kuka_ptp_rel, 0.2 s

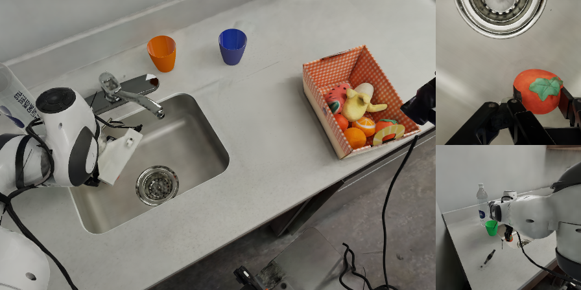R joints 56 84 -68 -96 87 112 -65, 640 17 -78, -1 2 -100, -45 89 2, 44. Camera 197 -2 769, 34 -28 -90, -63 -78 0

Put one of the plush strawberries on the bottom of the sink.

PTP_REL {A1 -0.63, A2 0.21, A3 0.96, A4 0.70, A5 0.00, A6 0.74, A7 -0.06}
GRIP(4.4)
